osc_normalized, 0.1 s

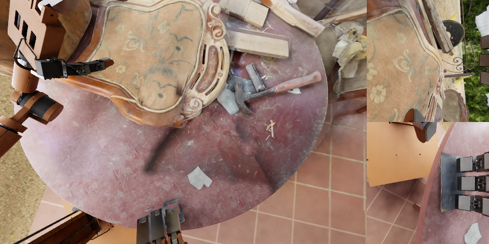R 233 -119 23, -19 -5 -98, -87 -46 19, 63, tips -133 -47 137, -168 -121 128, -146 -150 120, -119 -175 115. L 402 435 190, 55 4 -83, 53 75 39, 121, tips -132 38 143, -216 178 107, -191 209 105, -161 232 94. Camera 433 63 565, 11 18 -98, 87 -50 1

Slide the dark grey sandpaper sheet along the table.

[-0.001, -0.018, 0.003, 0.000, 0.000, 0.000, -0.09, 0.000, 0.000, 0.000, 0.000, 0.000, 0.000, 0.000, 0.000, 0.000, 0.000, 0.000, 0.000, 0.000, 0.000, 0.000, 0.000, 0.000, 0.000, -1.00, 0.000, 0.000, 0.000, 0.000, 0.000, 0.000, 0.000, 0.000, 0.000, 0.000, 0.000, 0.000]
